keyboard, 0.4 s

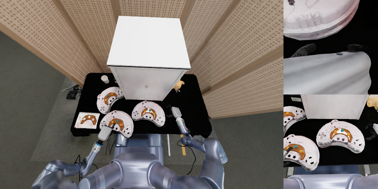R 282 875 164, -60 79 11, 10 -6 99, 74, tips 3 89 126, -6 149 141, -14 88 86, -30 82 72, -47 87 66. L -248 844 1, 34 91 25, 26 -34 90, 76, tips -14 92 132, -9 154 141, 8 84 88, 24 83 75, 41 91 65. Camera 901, 2 93 37, 100 -2 0

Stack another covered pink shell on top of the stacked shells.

R> a4 f5 s1 e1 z4 L> f6 z6
